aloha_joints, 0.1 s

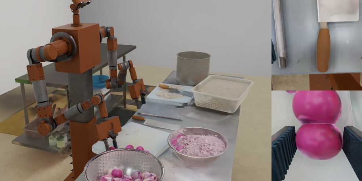R joints 103 -82 -101 -111 0 107 35, 347 -300 45, 27 -12 -95, -42 -91 0, 45. L joints -94 -94 147 -126 13 121 -47, 350 185 115, 27 -2 -96, -3 -100 1, 87. Camera 988 -1677 933, -32 88 -34, 94 34 0
[-1.637, -1.638, 2.559, -2.207, 0.235, 2.119, -0.827, 0.99, 1.795, -1.431, -1.765, -1.931, 0.007, 1.875, 0.619, 0.51]

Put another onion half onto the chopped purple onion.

[-1.637, -1.638, 2.559, -2.207, 0.235, 2.119, -0.827, 1.00, 1.807, -1.433, -1.762, -1.948, 0.008, 1.906, 0.616, 0.00]
